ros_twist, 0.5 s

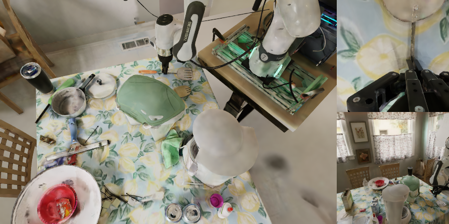R 334 -344 13, 0 0 -100, 69 72 0, 6. Camera 808 215 962, -30 -34 -89, -76 65 1

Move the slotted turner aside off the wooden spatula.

twist: {linear: {x: 0.003, y: 0.086, z: 0.058}, angular: {x: 0.01, y: -0.01, z: 0.42}}
gripper: {position: 0.000}
